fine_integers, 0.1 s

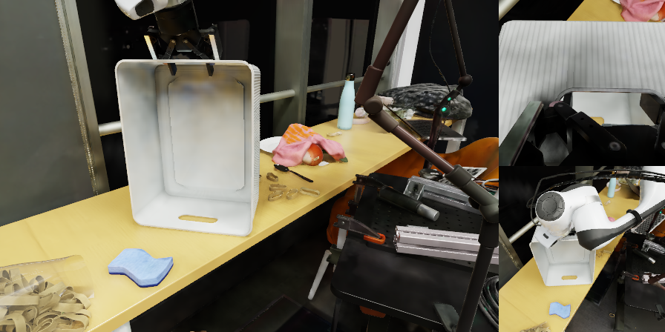R 685 206 352, 18 -54 -82, -95 -31 0, 80. Camera 231 794 430, 44 -82 -38, -88 -47 0
68473,20647,35157,21933,-15867,6787,7974

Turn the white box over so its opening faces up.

68375,20560,35448,21848,-15924,6773,8869
